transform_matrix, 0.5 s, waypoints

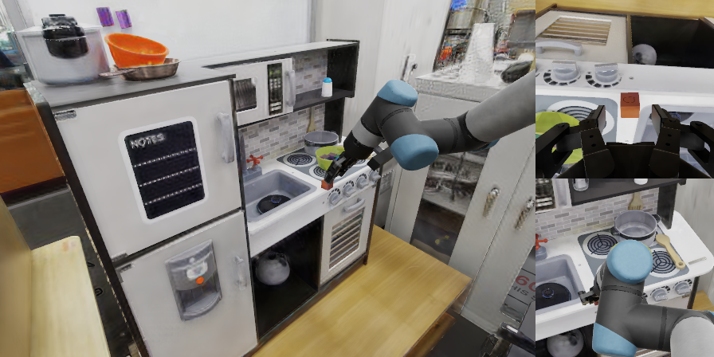R 667 -184 52, 50 2 -87, -5 100 0, 52. Camera 225 445 464, 67 -57 -48, -67 -75 -5
matrix: -0.866 -0.049 0.497 0.667 -0.043 0.999 0.023 -0.184 -0.497 -0.002 -0.867 0.052; gripper: 0.052

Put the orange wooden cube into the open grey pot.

matrix: -0.866 -0.052 0.498 0.681 -0.045 0.999 0.025 -0.183 -0.499 -0.001 -0.867 0.029
